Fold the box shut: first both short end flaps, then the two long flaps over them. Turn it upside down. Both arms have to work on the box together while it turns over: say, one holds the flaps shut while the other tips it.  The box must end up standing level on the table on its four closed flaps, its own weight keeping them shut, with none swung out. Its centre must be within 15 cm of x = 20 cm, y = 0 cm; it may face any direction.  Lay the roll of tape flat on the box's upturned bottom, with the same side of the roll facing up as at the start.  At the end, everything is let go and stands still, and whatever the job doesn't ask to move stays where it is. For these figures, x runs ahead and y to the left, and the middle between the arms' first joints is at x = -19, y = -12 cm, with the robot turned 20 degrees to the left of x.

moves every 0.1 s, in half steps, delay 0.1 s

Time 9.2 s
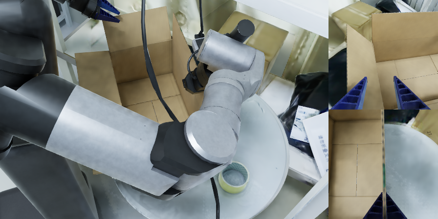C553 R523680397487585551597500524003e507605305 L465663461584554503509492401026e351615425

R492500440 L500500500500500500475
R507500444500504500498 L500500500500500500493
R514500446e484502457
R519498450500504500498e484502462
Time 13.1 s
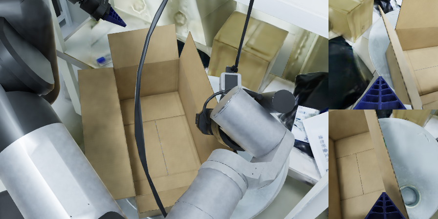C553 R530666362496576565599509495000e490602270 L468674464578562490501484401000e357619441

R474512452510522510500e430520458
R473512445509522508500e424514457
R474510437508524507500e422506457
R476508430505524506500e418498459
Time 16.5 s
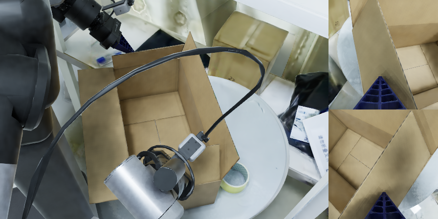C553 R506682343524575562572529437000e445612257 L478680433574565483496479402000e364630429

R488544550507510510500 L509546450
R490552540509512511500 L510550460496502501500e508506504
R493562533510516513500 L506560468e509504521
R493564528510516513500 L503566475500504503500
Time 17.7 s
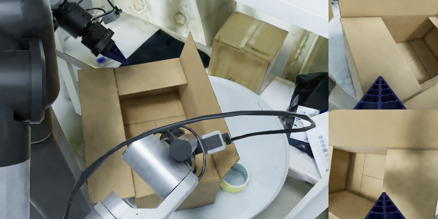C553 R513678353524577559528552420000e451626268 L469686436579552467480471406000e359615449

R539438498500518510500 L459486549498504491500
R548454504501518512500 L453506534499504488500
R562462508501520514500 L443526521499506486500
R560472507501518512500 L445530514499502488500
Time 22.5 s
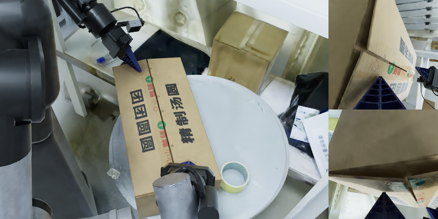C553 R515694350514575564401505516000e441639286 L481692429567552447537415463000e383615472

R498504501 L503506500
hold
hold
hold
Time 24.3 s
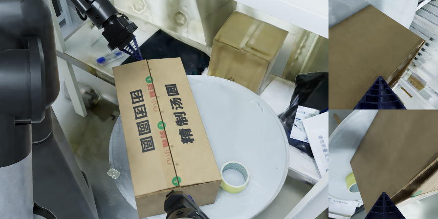C553 R514701329506577563432457559000e443637283 L481698447566558451572432517000e388614475

R496530501500520520500 L506532501480480523500
R495530504500518520500 L506532501480480523500
R495530504500518520500 L504532499480480523500
R495530504500520520500 L506530501481482522500
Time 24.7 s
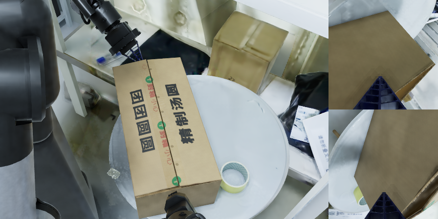C553 R512707329503578562449448568000e444639285 L482705447562561452578450537000e393616475

R494530502500520523500 L506530501480482523500
R494530502500520523500e511500501 L506530501480480523500
R497528502500520520500 L503532498480482523500
R497516500500510510500 L502520499490490513500
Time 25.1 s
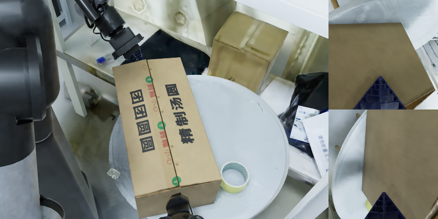C553 R511713329500579562469441575000e445639287 L483711447559564451578471555000e398618475

R498514501500508510500 L503514500490492510500
R498518501500512513500 L503518500485488514500
R498518504500512513500 L503520500488488514500
R500510503500506507500 L502512499493494508500
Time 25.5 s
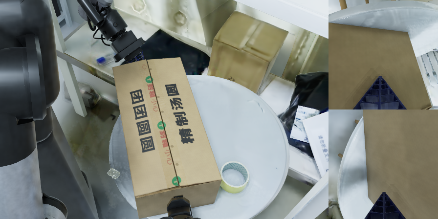C553 R510717329498579562481439577000e446640288 L484715447556566450576484563000e402620474

R501508502499504506500 L502508499495494506500
R500510500500506507500 L502510499493494508500
R500510503500508507500 L503510500492494509500
R500510503500508507500 L502510499492492509500e524496505
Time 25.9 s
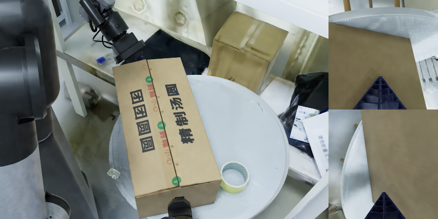C553 R509719329496579562488438578000e447640288 L484717447555566449573491567000e404621473

R501510502500506507500e508496491 L502512499493492508500e523494507
R501508502499506506500e508496491 L497512502496496508500
L498506504
hold
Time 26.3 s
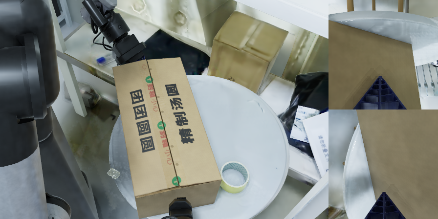C553 R509721330496579562494438578000e448640288 L485719447554567449570498571000e408621474

hold
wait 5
R499500508 L503500490
R498500517 L504500482
R494500522 L504500479
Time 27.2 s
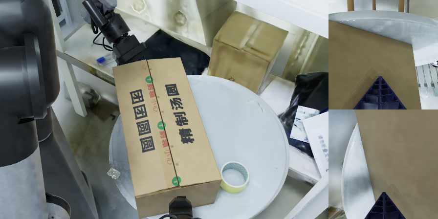C553 R509721331496579562494438578000e448640288 L485719446554567448570498571000e408621474

R493500520 L504500479
R495500519 L504500479
R494500522 L503498475e512490509
R496480521504490489500 L502478476507512490500e502480516
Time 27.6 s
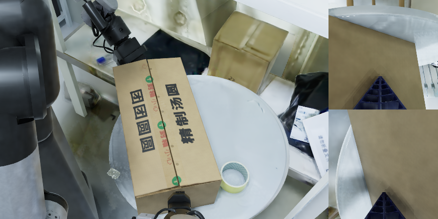C553 R509721333497579561495439579000e446640289 L486719444554568450569498572000e407620474

R497458520507482477500e476490478 L500458477514524479500
R499450518508480474500e474488472 L505448476513526475500
R496454518507478472500 L506450475515524473500
R499458518507478472500 L506454478515524473500
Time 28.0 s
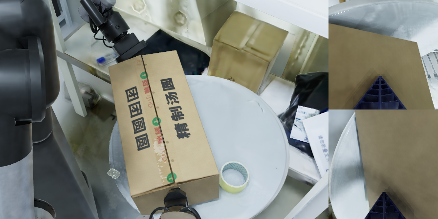C553 R509715334503579561476441577000e442639286 L486713444557567452577479560000e405616478

R499460516507480472500 L503456475513524475500
R501462517507480472500 L505458474513524475500
R499464516505480474500 L505462474516524475500
R501466517505480474500 L505466476516524475500
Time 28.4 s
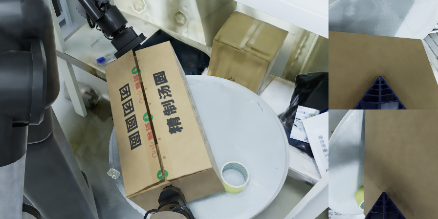C553 R510708334511577563450449570000e436637283 L486706445561564453579454540000e400613479

R501470517504480472500 L505468476516524475500
R498474517504480472500 L503472475515522476500
R498478517504480472500 L503474475516522475500
R498482517504480472500 L503480475516522475500
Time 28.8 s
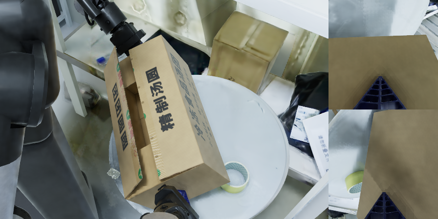C553 R511704334517575564433461563000e433636282 L486702445564561453575438521000e397612478

R499484516504482472500 L506482475516522475500
R499486516502482473500 L503484475516524475500
R498488517502482473500e491494494 L503486475516522475500
R499486518502482473500 L502488476517520477500
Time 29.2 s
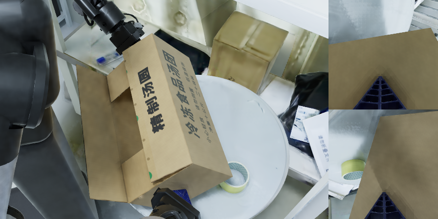C553 R512702334525571566418479553000e430635282 L487701445567558454565424499000e394614477

R492492519501480474500 L500488477517522477500
R493490518501480474500 L503486475519522475500
R493488518501482474500 L502486476519520475500
R495484516501482472500 L503482475517520477500
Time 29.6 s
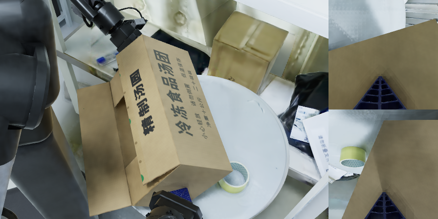C553 R513701335530567567409499542000e429634282 L487701445570555455550417476000e391617474

R495482516501482472500 L503478475517522477500
R498482517499484473500 L505476474519522475500
R499482516499484473500 L505478474519520475500
R501478517499484473500e495494494 L508478474519520475500
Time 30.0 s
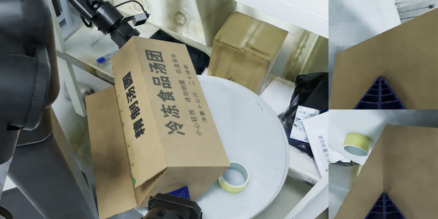C553 R513699335537563569407521530000e426634282 L488698445573552456532417455000e388618472

R501480517499484473500e497494492 L508478474519520475500
R500482520497482472500 L510478477521520474500
R503484520497482472500 L510478477520520477500
R504482522498484471500 L513480477520518477500
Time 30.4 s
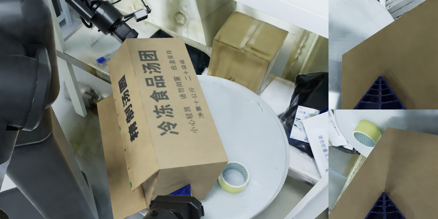C553 R515696335543558570412543518000e425633282 L490696446576548456511424437000e386621469

R507484520498484471500 L515482476522520476500e495522476
R509484521497484472500 L513484477522520476500
R510486523497484472500e507502500 L515486481522518476500
R510486523497484470500e507502500 L514490482520516477500
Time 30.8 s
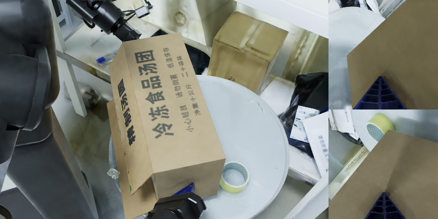C553 R518694335548552571422563506000e425634283 L493694446579544456491438422000e385624465

R507490522495484471500 L515490481520516477500
R507490525495486471500 L515492483523516477500
R510488523495486471500 L517490482523518477500
R511488521495486471500 L517490479523518477500
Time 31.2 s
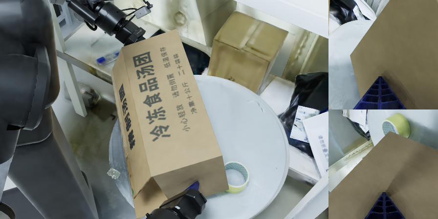C553 R521693336553546572439579494000e426635284 L496694447581540457475457413000e386628461

R510488523495486471500e513504500 L517490482525516476500
R507490522495486471500e512502499 L515492483525516476500
R504494522494484472500 L515492483523516477500
R504494522494486472500 L515494483523514477500
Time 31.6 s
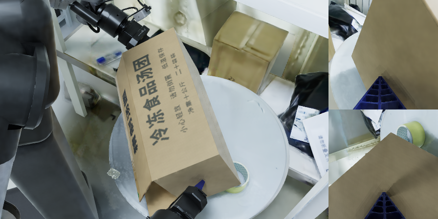C553 R524692337557539573459590484000e428636285 L499693447583536457461482410000e388632457

R504492522495488471500 L514496482523514477500
R499494521499492483500 L510494480512510486500
R499494521498492481500e506500498 L508494481513510485500
R500494520494488472500e509502498 L509496478523514477500
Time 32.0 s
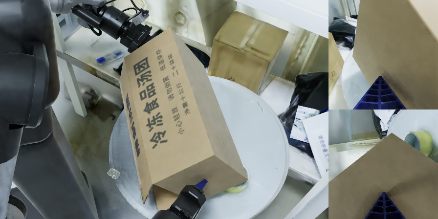C553 R526692337560533573477594476000e429638288 L501694448585532458455502411000e389635453

R495502519491486472500 L510500480524514479500
R497498522492488470500 L508498481524514479500
R496494521494490469500 L507496480525514476500
R493492520494490469500 L504496479525514476500
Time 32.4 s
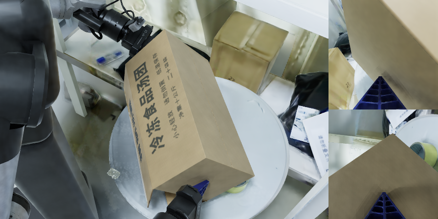C553 R527693337562527574500594466000e430639289 L502695448586528458451529418000e391638450

R495492519498492484500e505500496 L503494478512510486500
R495492519503494498500e506496488 L503492478499506496500
R490496520503494500500 L504492479
R490494520503494500500 L503492480
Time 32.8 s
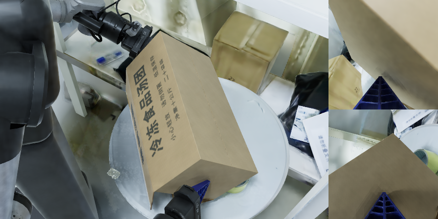C553 R527693337563523574510592463000e431639289 L502695448587526458451539422000e392639447

R490494520504494499500 L503492480
R490494520504494499500 L501492479
R491494522503494500500 L501492479
R493492520504494499500 L501492479
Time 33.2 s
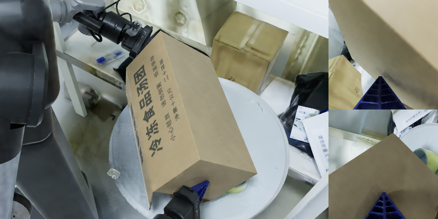C553 R527693337563523574510592463000e431639289 L502695448587526458451539422000e393639447

R493492520503494498500 L501492479
R493492520504494499500 L501492479
R493492520504496499500 L501492479
R493492520504496499500 L501492479
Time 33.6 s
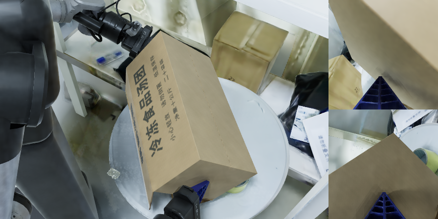C553 R527693337563523574510592463000e431639289 L502695448587526458451539422000e392639447

R493492520504494499500 L501492479
R493492520503494500500 L503492478
R493492520502494499500 L503492478
R493492520503494498500 L503492478
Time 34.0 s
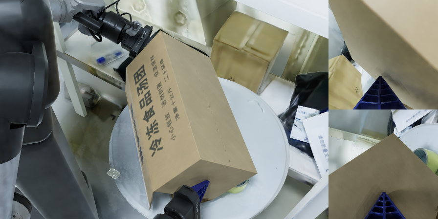C553 R527693337563523574510592463000e431639289 L502695448587526458451539422000e392639447

R490494520504494499500 L503492478
R490494520504494499500 L501492479
R493492520504496499500 L501492479
R493492520504496499500 L501494479
